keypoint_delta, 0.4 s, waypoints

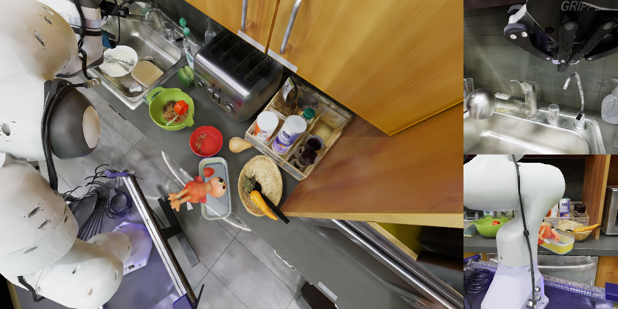R -393 533 725, 29 61 73, 93 0 -37, 0. Camera 806, 1 96 29, 100 -1 0

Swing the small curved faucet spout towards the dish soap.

R505513509498503499506502495
